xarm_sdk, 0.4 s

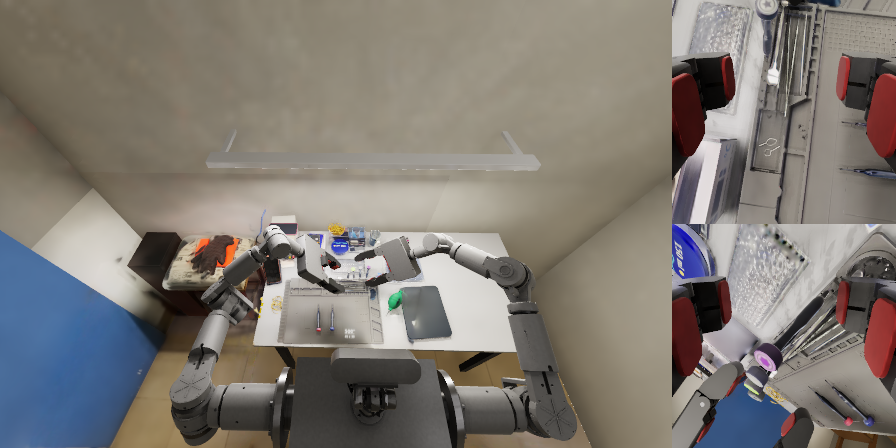R 589 -63 60, 18 60 -78, -77 -41 -49, 106. L 523 66 105, 8 -51 -86, -99 -10 -3, 106. Camera -59 67 1219, 63 1 -78, 1 -100 0
right.set_servo_cartesian([589.0, -63.1, 59.9, -148.1, 22.8, -48.4])
right.set_gripper_position(850)
left.set_servo_cartesian([523.2, 65.7, 105.0, -177.7, -30.8, -85.6])
left.set_gripper_position(850)

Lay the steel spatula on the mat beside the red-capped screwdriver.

right.set_servo_cartesian([590.7, -62.3, 60.5, -147.8, 22.7, -48.3])
right.set_gripper_position(849)
